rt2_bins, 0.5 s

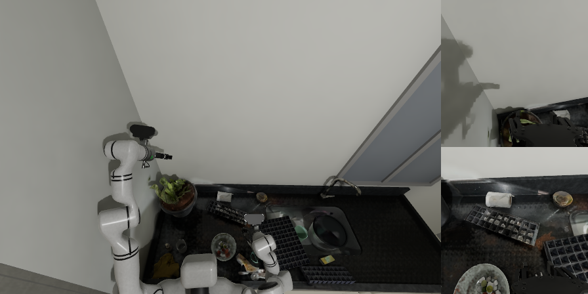R 341 -216 179, 49 8 -87, 6 -100 -5, 41. L 523 225 592, 61 -7 -79, -16 -99 -3, 62. Camera -53 -57 1255, 70 1 -72, 2 -100 1

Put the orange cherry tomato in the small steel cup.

0 93 169 106 123 171 108 122 128 128 128 128 128 128 0
